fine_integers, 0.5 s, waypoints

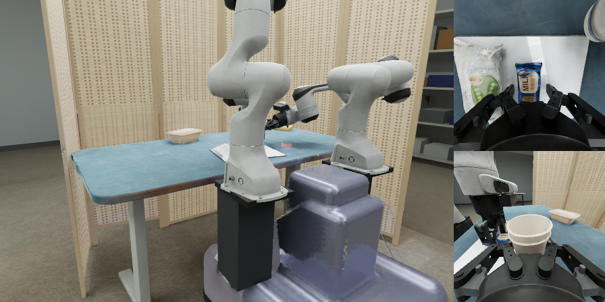R 463 -121 94, 18 94 -28, 98 -19 0, 62. L 363 -10 29, 2 0 -100, -16 -99 0, 74. Camera -788 770 364, 84 -48 -25, -49 -87 0
46322,-12137,9430,-15697,-12999,-11836,6233,36263,-1012,2877,-31297,2555,-256,7361

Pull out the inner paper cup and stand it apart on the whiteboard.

42489,-11479,8962,-16334,-12859,-11867,6200,36990,-1676,9961,-32250,5549,-1906,8477
